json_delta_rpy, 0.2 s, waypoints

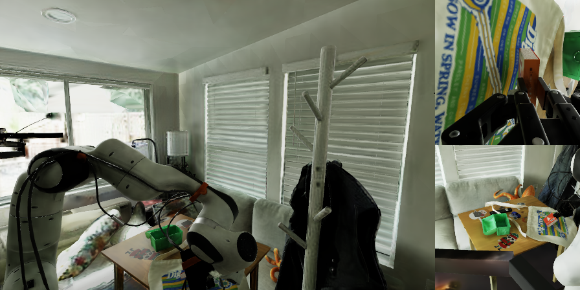R 429 -157 67, 11 75 -65, 13 63 76, 18. Camera -34 -735 609, 70 71 -13, 71 -70 0

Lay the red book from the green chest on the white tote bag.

{"arm": {"position": {"x": 9.7, "y": -12.8, "z": -11.0}, "rotation": {"roll": 0.2, "pitch": -1.4, "yaw": -0.5}, "grip": 0.00}}
